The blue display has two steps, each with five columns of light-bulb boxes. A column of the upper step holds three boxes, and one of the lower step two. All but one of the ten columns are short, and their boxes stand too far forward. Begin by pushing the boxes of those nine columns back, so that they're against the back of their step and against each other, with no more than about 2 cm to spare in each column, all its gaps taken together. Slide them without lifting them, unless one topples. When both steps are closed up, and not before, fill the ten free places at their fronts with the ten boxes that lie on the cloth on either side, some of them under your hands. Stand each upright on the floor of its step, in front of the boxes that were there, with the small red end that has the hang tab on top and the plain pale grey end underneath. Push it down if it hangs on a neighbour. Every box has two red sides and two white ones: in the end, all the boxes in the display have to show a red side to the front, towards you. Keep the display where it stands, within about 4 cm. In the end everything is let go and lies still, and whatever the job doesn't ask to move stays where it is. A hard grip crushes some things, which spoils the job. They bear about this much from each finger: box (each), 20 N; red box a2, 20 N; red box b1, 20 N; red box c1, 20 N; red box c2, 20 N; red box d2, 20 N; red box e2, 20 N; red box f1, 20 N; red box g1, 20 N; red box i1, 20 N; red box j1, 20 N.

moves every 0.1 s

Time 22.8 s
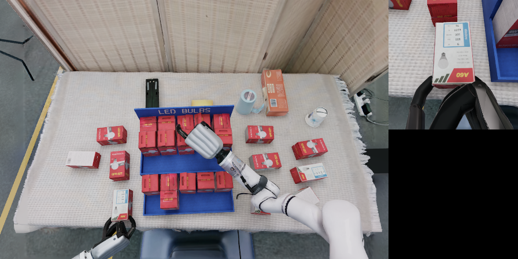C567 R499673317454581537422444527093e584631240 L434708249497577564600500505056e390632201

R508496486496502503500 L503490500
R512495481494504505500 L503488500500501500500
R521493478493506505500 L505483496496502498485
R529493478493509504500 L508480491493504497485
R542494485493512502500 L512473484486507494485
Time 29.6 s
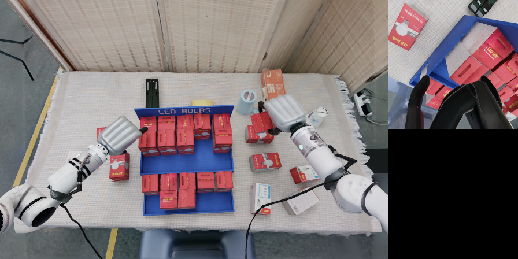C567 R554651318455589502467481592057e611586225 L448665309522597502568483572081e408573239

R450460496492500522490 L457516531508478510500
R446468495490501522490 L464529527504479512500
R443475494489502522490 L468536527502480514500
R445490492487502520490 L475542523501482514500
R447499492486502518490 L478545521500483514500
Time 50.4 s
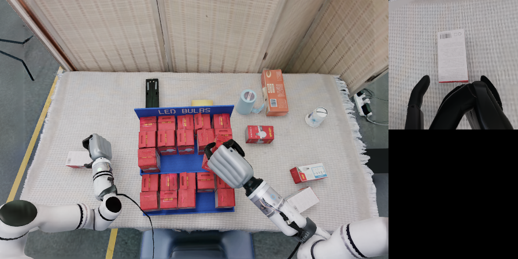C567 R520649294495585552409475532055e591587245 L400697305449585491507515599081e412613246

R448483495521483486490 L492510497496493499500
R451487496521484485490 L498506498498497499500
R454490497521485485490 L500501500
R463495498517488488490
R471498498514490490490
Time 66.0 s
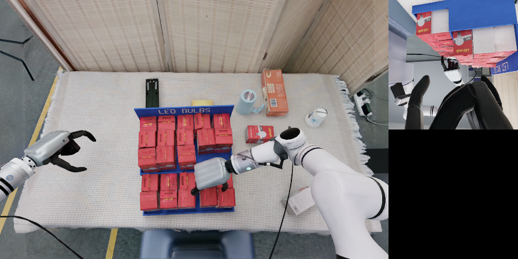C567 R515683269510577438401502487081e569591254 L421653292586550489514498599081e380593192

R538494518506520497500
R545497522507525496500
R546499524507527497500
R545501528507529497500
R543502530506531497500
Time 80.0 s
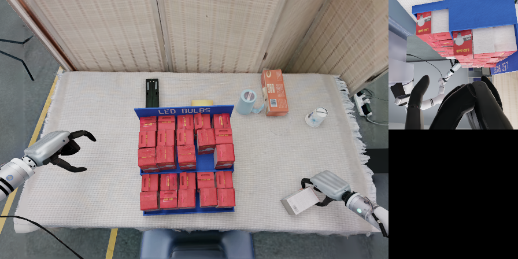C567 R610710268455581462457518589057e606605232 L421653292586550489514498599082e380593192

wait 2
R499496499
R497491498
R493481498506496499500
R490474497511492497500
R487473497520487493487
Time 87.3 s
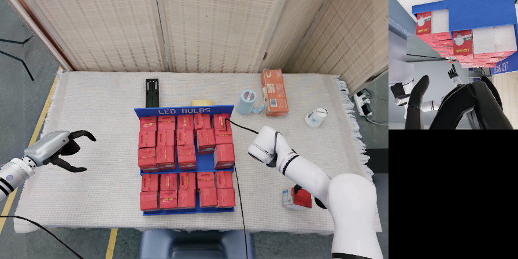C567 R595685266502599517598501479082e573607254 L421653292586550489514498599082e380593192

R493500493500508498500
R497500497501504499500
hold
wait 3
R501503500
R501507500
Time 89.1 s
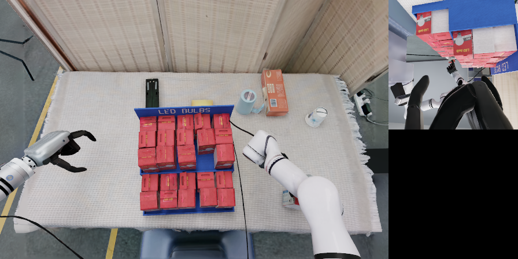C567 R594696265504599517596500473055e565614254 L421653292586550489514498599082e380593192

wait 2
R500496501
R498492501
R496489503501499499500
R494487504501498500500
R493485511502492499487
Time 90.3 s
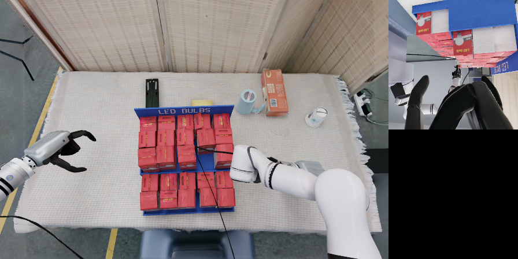C567 R588680282498593536598495518055e567597255 L421653292586550489514498599082e380593192

R485475537515469501490
R483475536515470502490
R480473534515469501490
R478471533515469500490
R474471529513468498490
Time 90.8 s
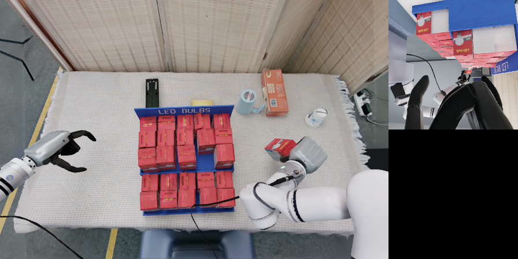C567 R578667299472581552575485565055e572585253 L421653292586550489514498599082e380593192

R471470527512468496490
R468469523510467494490
R466469520509467493490
R464470516508467492490
R463471513507466491490
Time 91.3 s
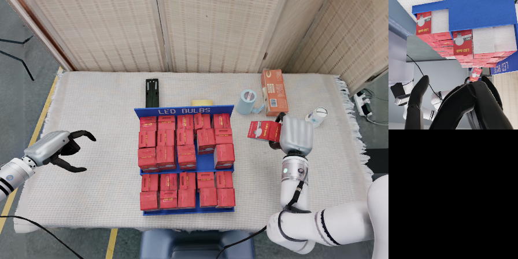C567 R563653309454577543530468590055e576577250 L421653292586550489514498599082e380593192

R462472509506466490490e518475483
R462474506505466489490
R461478502504466489490
R462481499505466488490
R461486494506466488490
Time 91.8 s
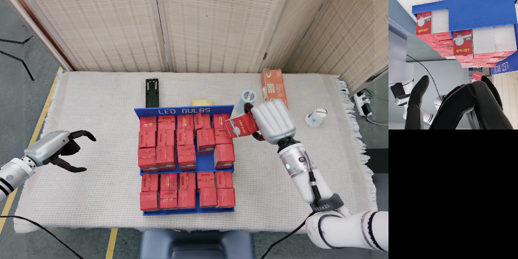C567 R539640311449584517461459583055e583564240 L421653292586550489514498599082e380593192

R462490491506465487490
R464496488505465486490
R467499487505466485490
R468503484502466484490
R470505484501467482490
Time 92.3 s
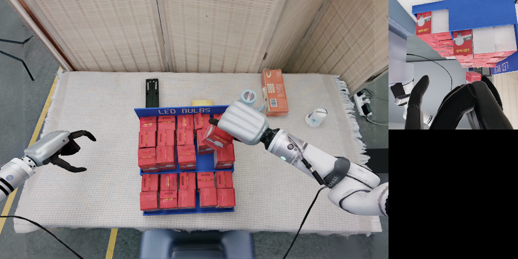C567 R521639304466594494413471541055e582560237 L421653292586550489514498599082e380593192

R475507485500470481490
R477509485498472481490
R483509488499477484490
R486508491501480487490e480505510
R492507494500487492490
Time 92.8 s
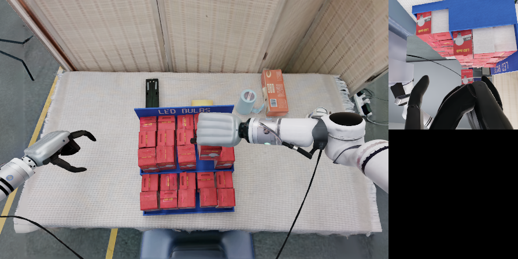C567 R512642298496598482400497503055e571559241 L421653292586550489514498599083e380593192

R494504496501491495490
R497502498501496498490
hold
hold
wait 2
R499503498499500500507
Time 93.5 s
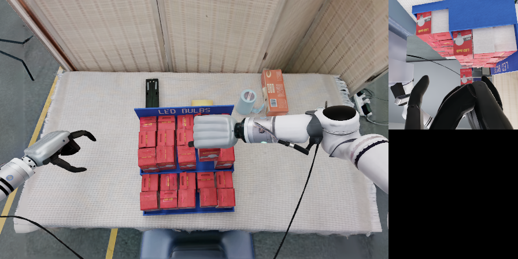C567 R510643297500599483400500497055e569560242 L421653292586550489514498599083e380593192

R498505496
R498516497499501500500
R499526500
R500534501
R499536501
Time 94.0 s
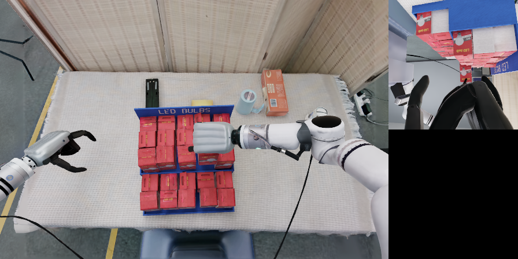C567 R510654297500599483400500498055e569566246 L421653292586550489514498599083e380593192

R499535502
R499532502
R499526502
R499520501
R499513501500501501527
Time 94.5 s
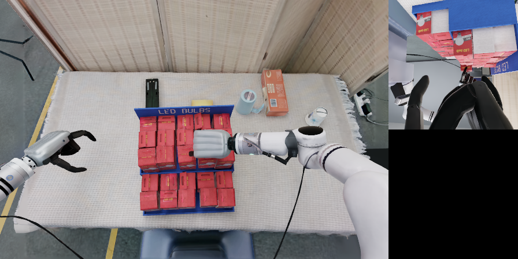C567 R510667298500598482400500498057e570575251 L421653292586550489514498599083e380593192

R499508500500501501527
R498503500499500500513
R499502499499499500505
hold
hold
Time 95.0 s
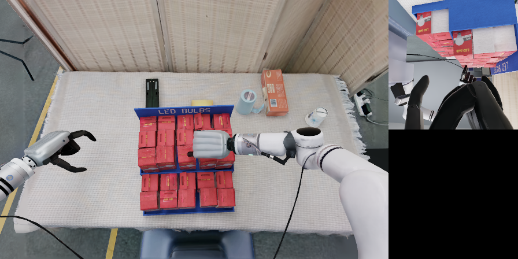C567 R510669298499598482400499499070e570577252 L421653292586550489514498599083e380593192

hold
hold
R502496500
R503491500
R507483501
R510479500
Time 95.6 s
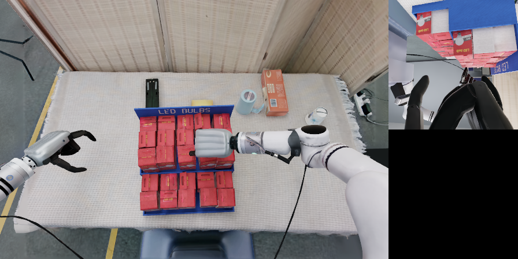C567 R512665298499598481400499498070e571575250 L421653292586550489514498599083e380593192

R524480500501500500515
R537483499501500500515
R552484499500501500508
R557482499
R551485499
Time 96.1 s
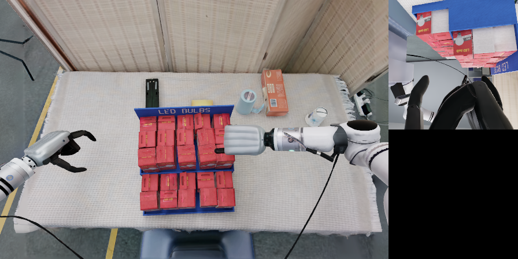C567 R533656297499598482400499498082e580571246 L421653292586550489514498599083e380593192

R541488498
R527492498
R517495499
R507497500
R503498501
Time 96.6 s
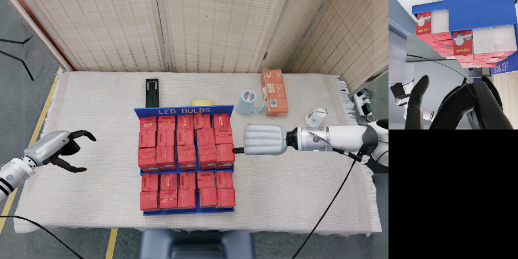C567 R543654296499598482400499498082e584571244 L421653292586550489514498599083e380593192

hold
hold
hold
hold
hold
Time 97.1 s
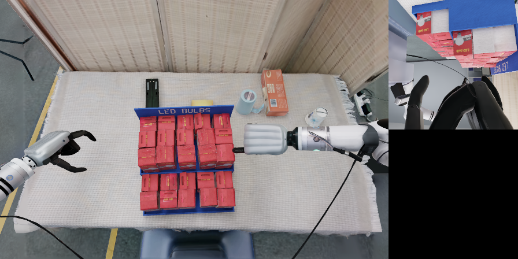C567 R543653296499598482400499499082e584571244 L421653292586550489514498599083e380593192

hold
hold
hold
hold
hold
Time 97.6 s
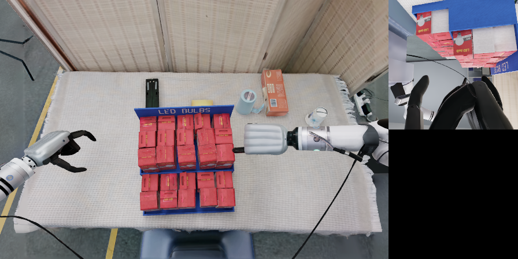C567 R543653296499598482400499499082e584571244 L421653292586550489514498599083e380593192

hold
hold
hold
hold
hold
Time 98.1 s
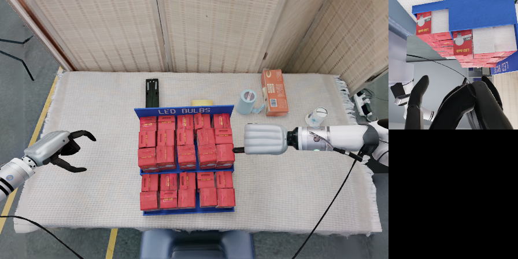C567 R543653296499598482400499499082e584571244 L421653292586550489514498599083e380593192

done
